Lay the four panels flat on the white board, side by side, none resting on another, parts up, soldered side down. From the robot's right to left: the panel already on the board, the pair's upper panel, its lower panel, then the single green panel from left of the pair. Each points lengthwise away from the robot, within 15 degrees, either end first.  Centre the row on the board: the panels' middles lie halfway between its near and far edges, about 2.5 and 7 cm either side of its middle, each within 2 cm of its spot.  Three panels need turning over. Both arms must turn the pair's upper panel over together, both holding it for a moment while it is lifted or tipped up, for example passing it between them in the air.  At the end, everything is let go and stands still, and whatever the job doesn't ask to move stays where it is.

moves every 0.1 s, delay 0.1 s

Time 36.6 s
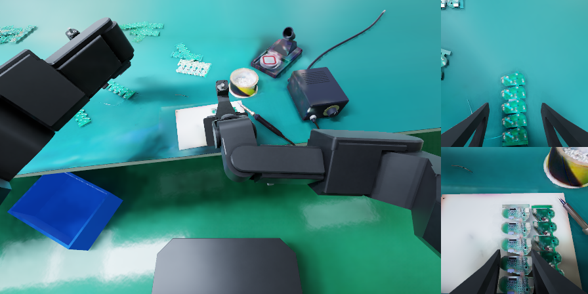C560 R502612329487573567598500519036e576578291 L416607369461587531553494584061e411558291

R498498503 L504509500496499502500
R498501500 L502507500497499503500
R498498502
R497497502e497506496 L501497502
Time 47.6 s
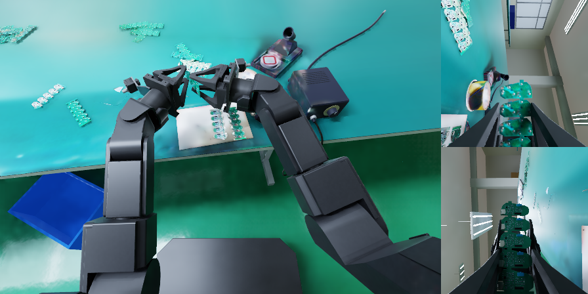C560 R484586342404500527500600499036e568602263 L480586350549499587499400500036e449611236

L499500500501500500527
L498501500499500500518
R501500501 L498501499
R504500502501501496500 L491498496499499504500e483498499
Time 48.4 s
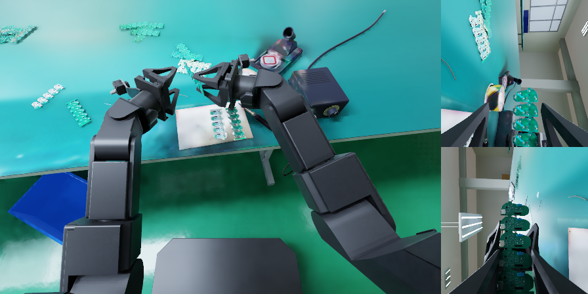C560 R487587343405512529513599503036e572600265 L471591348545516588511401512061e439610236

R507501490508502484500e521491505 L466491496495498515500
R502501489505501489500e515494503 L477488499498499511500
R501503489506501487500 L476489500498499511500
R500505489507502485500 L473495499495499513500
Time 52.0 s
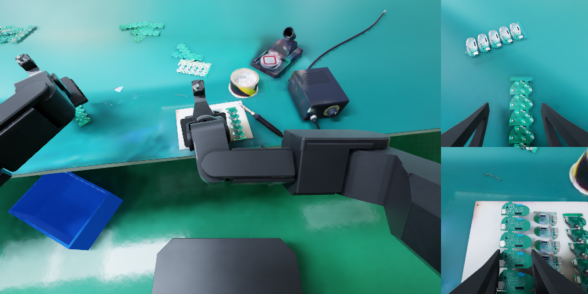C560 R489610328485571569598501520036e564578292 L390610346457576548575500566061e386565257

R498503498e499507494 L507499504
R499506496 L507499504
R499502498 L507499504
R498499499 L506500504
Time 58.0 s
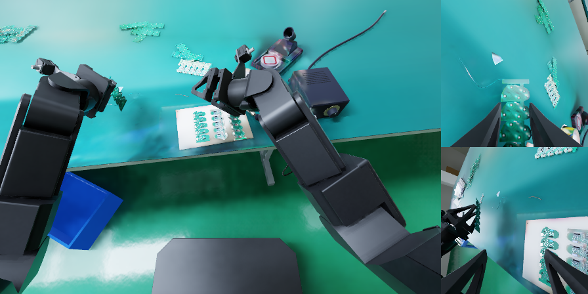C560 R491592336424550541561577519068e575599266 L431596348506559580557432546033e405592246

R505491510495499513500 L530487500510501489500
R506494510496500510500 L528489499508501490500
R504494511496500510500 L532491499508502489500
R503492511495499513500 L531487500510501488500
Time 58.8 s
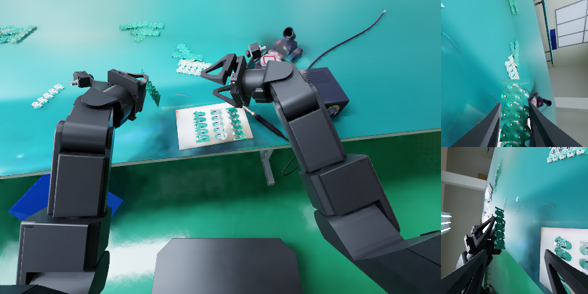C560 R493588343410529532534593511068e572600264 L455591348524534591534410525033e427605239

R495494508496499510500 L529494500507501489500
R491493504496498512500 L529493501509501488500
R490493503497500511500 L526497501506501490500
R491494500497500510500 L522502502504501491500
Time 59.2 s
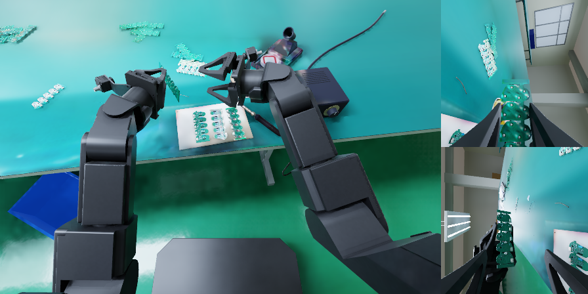C560 R490587345406517529520598506068e568601264 L468587348530518594519403513033e440610236

R494494499497499510500e498501499 L518499503506501491500
R495499499496499509500e501501498 L518500503505501491500
R497503499497500505500 L513503502503500494500
R495501497497499505500 L509502503503500496500e501500500
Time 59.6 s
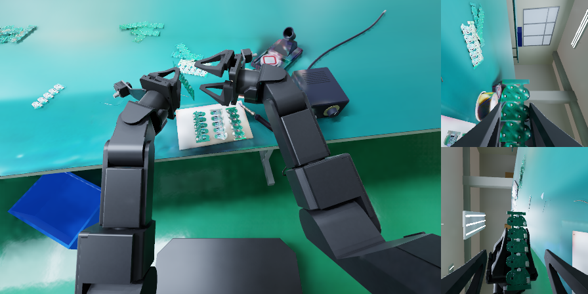C560 R488585345404506527507600503068e565602264 L476586348533506594507400504033e448611234

R496500496498499505500 L508501503502500496500e497499502
R496498497499500504500 L509502503501501498500
R497497497499500504500e504499500 L508501503502501499500
R498497499499500504500e506499501 L508500503502501499500
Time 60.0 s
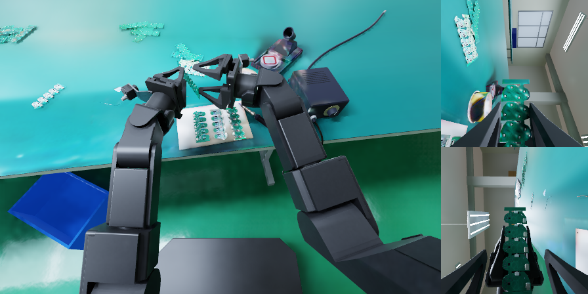C560 R486585344403501526501600500068e564602263 L478586350532501595501400501033e449612233

R496501497 L508501502e494499503
R497500498 L506500501e490498503
R498498498 L502499500
R498497498 L498498501
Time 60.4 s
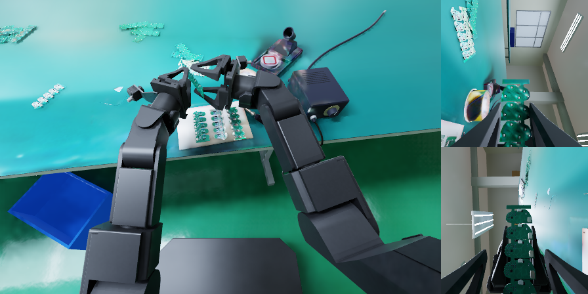C560 R485585343403499525499600499068e565602263 L480587350533500594498400500033e449611234

R499497498 L499498501
R499497498 L499498501
R499497498 L499498501
R499497498 L499498501
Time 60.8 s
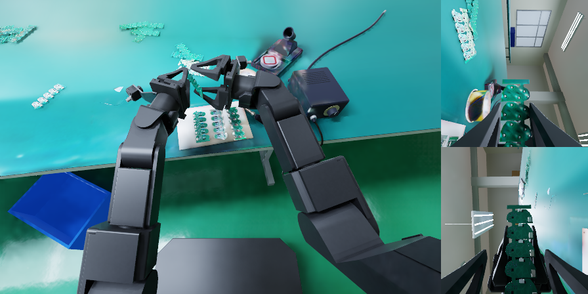C560 R484585343403499525499600499068e565602263 L480587350533500594499400500033e448611234

R499498498
R500498499
hold
hold
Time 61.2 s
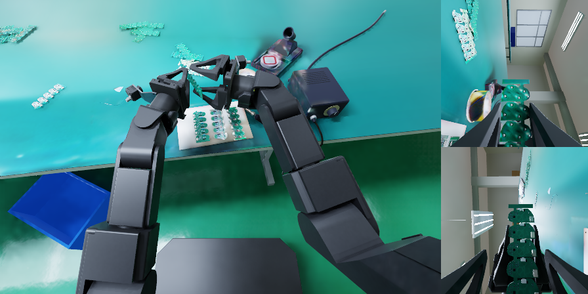C560 R484585343403499525499600500068e565602263 L480587350533500594500400500033e447611234

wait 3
R501502498
R501505497499501500500
R501506497
R500504498
R500501499e507498502
Re507497503
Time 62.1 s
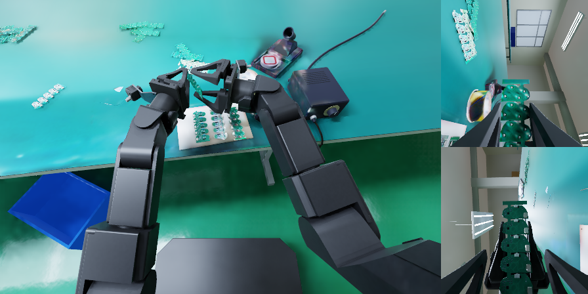C560 R484587342403499526498600498068e565603261 L480587350533500594500400500033e447611234

hold
R500498502
R499497502
R499497502
R500498502
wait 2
R500499500
R500497500
R500497500500500500460
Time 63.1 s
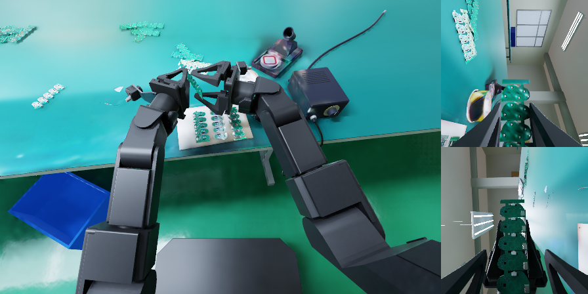C560 R485588341403500526499600498068e567603261 L480587350533500594500400500033e447611234

R500496500500500500460
R500496500500500500474
R500497501500500500494
R500498501501500500495e506497504
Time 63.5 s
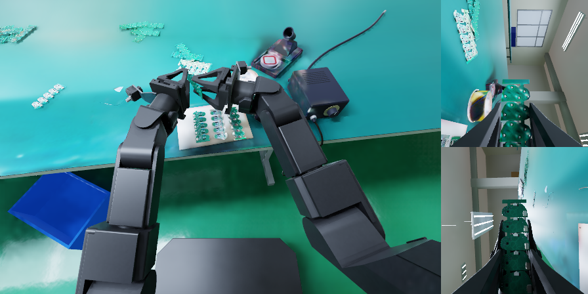C560 R485587341403500526499600498033e567603261 L480588350533501594500400501033e447611234

R500498501501500500495e506497504
R500498500500499500495
R500498500500500500505
R500498501
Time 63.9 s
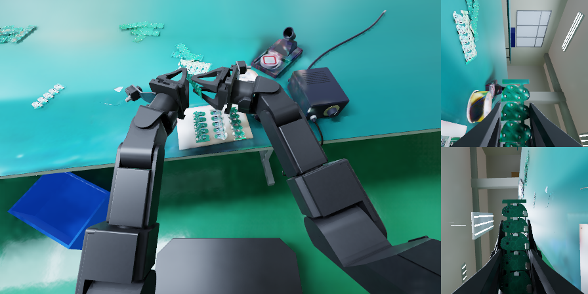C560 R484587341404500526499600498033e568602262 L479587350533500594500400500033e447611234

R500498501
R500498500
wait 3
L501499500500500499530
L501499500500500499530
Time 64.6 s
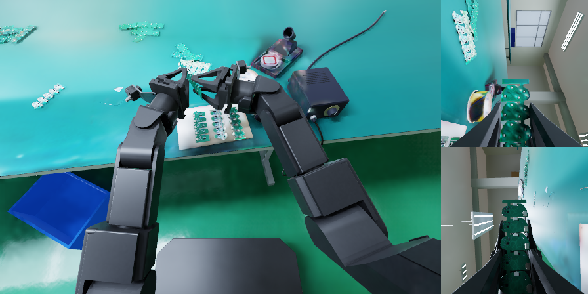C560 R484587341403500526499600498033e568602262 L479587350533500594500400500037e447611234

R501500500 L499499500500500500520
R501501501 L498500499
R504502502501501496500 L493500495
R507502504503501492500 L489500492e486499492
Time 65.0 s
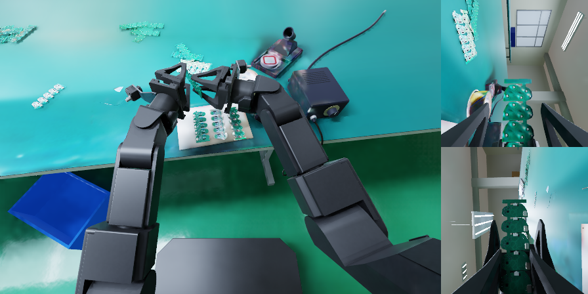C560 R484586341403500526499600498033e569602263 L480587350534500594500400500061e446611233

R510502502506502486500 L482499485e481499484
R510503500507504482500 L476502478
R502503491508503481500 L476501472
R495503485509502481500e514493507 L473500470
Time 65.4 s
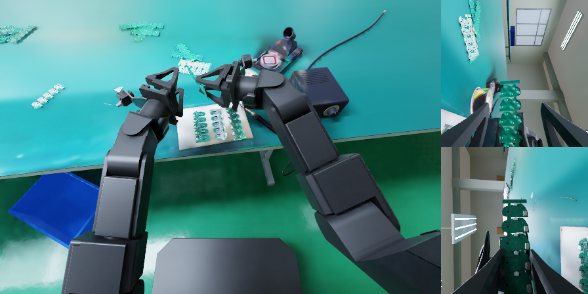C560 R488589342407518531520598503033e573600265 L475587344534500594499400500061e441611228

R490503482509501482500e509493508 L473498468
R491504484509501481500 L474499468
R490504486508502482500 L478498470
R489504485508502482500 L479498473
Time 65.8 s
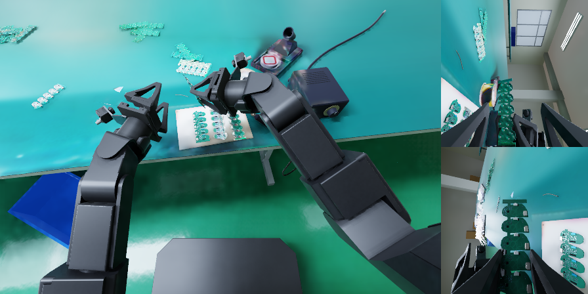C560 R485592337416539537546588511033e576597268 L466588332534500594499400501061e437610215

R490505486508502482500 L483497478
R489506486508502482500 L485497482
R489507487508502482500 L491497490
R487507487508501482500 L494499495
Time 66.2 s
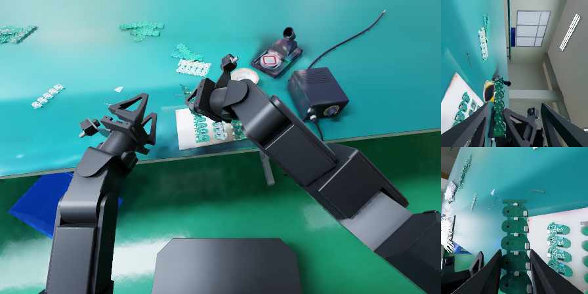C560 R483596332432557546569571516033e575594274 L461588325534500594499400501061e434608207

R486508488508501483500 L497499498
R484508487508500483500 L497499498
R487511488507501482500 L497499498
R488513491507501481500 L497499498
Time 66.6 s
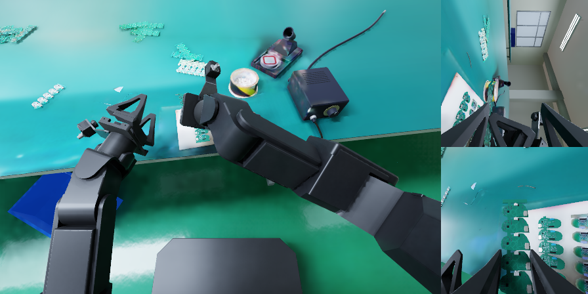C560 R480601328450567555586548519033e569588282 L461587324534500594499400500061e434608206

R490514494507502482500 L497500499
R492515496506502484500
R494512497504501488500
R497510500504501489500
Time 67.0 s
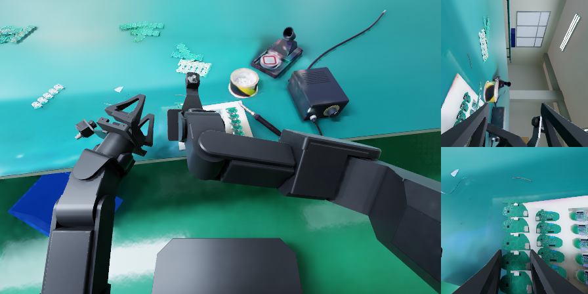C560 R477606325468572562595526519033e560581290 L460587324533500594500400500061e433608206

R498508502505502489500
R497507501505502489500e480493505
R495505501504501491500e482496502
R497510499502502492500
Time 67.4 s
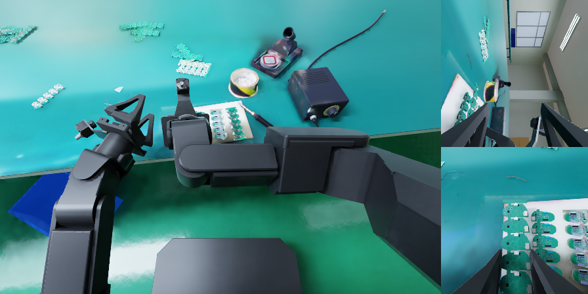C560 R477608325479572567598511518033e554577294 L460587324533500594500400500061e433608205

R499509501503502490500
R497503503503501493500
R496498503503500498500e494502498
R499499502e499507495
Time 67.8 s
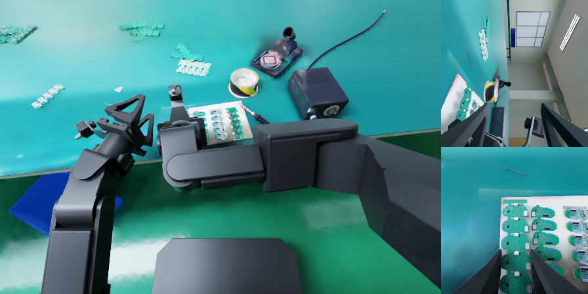C560 R477610325487571569598501517033e549574295 L460587324533500594500400500061e433608205

R501504500
R500506498
R500505498
R500504499
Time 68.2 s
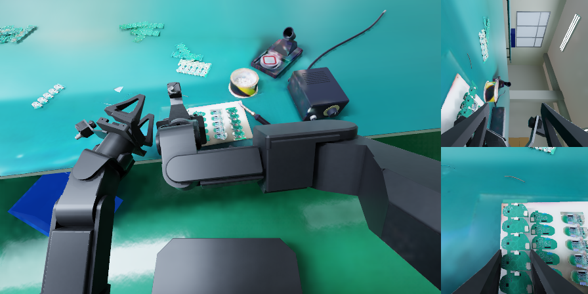C560 R477610326488570570599501517033e549574295 L460587324533500594500400500061e433608205

hold
hold
hold
hold
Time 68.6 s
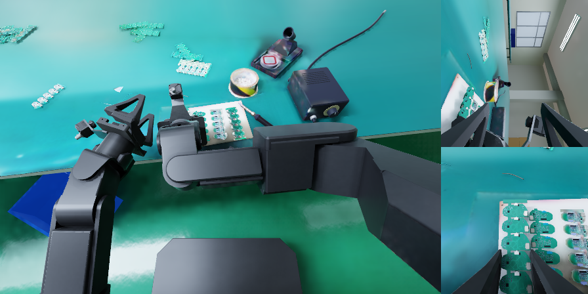C560 R477611326488571569599501516033e549576294 L460587324533500594500400500061e433608205

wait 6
R499503500
R498506499500499500500
R498509499500498500500
R499507499e503514489
R502506501e503515488
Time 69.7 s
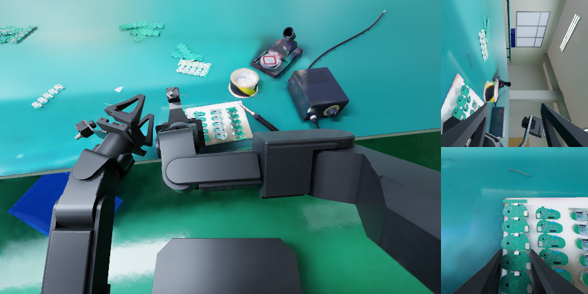C560 R475613325486570570598501519033e549578292 L460587324533500594500400500061e433608205

R503509500
R503507501
R503505502
R502503502e502508493
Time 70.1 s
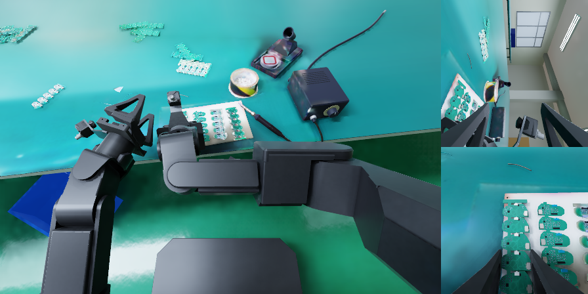C560 R475615325486571569598501518033e550583289 L460587324533500594500400500061e433608205

R503502501e502507494
R503503500
R502500501
R502500501
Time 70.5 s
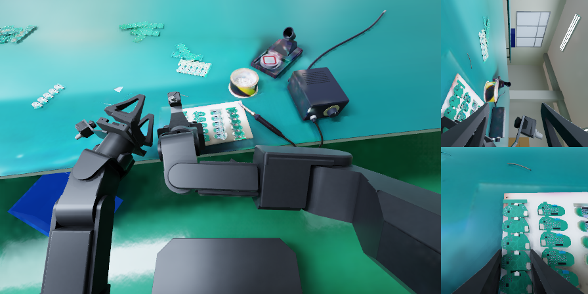C560 R476616325486571569598502518033e550584287 L460587324533500594500400500061e433608205

R502500501
R502500501
R502500501
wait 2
R500499500500500500514
R500499500500500500510
R500497501500500500506
R500495501
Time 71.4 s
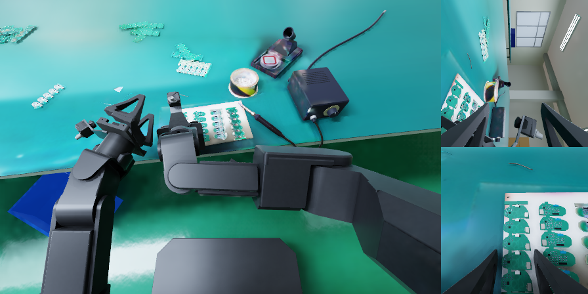C560 R475616325486571569598501519043e550584287 L460587324533500594500400500061e433608205

R499491500e500504496
R499489499e500504496
R502486498
R503482493500500501500
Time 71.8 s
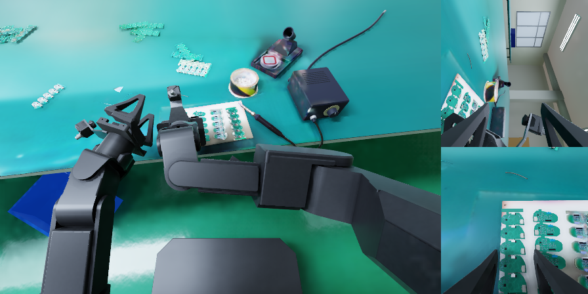C560 R477613326488571569599501517042e551584287 L460587324533500594500400500061e433608205

R509470487505498501500
R517464484507497500500e516489511
R524469480506496500520e527541459
R527481474501499502520
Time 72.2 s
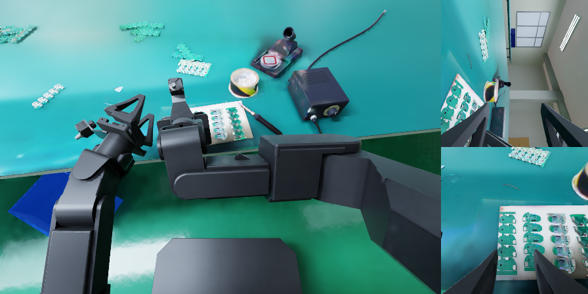C560 R481599323487564576598497519046e553582288 L460587324533500594500400500061e433608205

R525495470494503506512
R516483484499501504500e497535444
R508478499502502505500e494514474
R500488498500501506500
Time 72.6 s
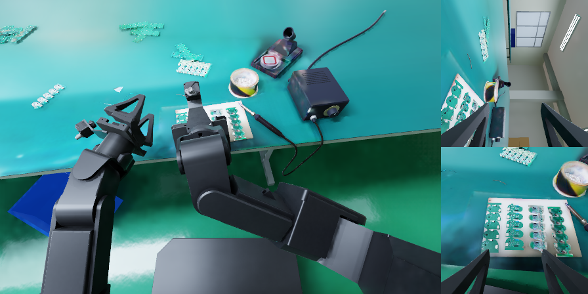C560 R490596315488565575598498518062e558602265 L460587324533500594500400500061e433608205

R497497497
R498498498
R498498498
R498498498
R499498498
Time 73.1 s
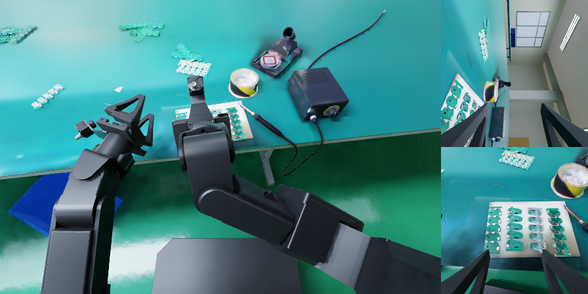C560 R490594315487565575598500517062e557603263 L460587324533500594500400500061e433608205

R499499499
R498500499
hold
hold
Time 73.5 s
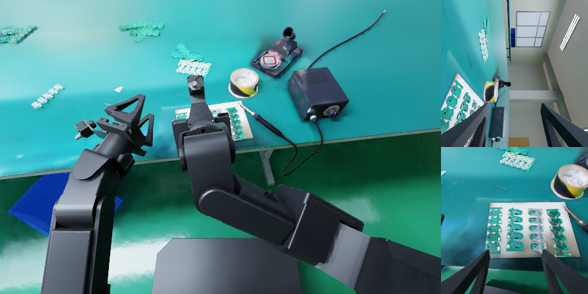C560 R490594315486564575598501518062e557603263 L460587324533500594500400500061e433608205

hold
hold
hold
hold
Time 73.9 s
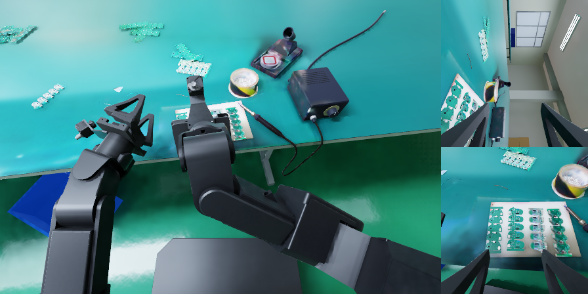C560 R490594315486565575598501518062e557603263 L460587324533500594500400500061e433608205

hold
hold
hold
hold
